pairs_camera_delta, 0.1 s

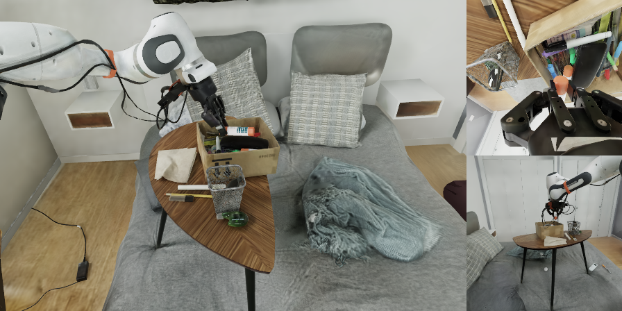R -28 -79 955, 43 81 41, 22 -53 82, 26. Camera 652, 0 -82 -58

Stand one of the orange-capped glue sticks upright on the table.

position x=-8 y=-3 z=-9 rotation rx=+3.1 ry=+0.9 rz=+3.3 grip=-10
